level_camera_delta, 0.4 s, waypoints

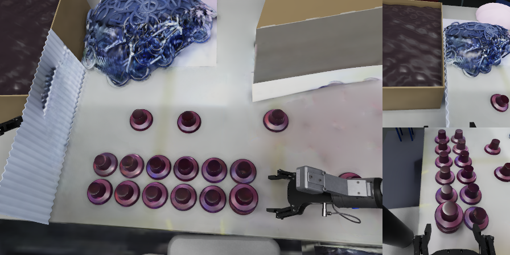R 124 717 140, -78 62 13, 16 0 99, 69. L -524 608 309, 13 70 70, 99 -11 -6, 69. Camera 860, -9 91 41, 100 10 0

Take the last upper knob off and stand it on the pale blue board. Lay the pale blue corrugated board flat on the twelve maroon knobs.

R455546507500500500501 L509546543499500500501
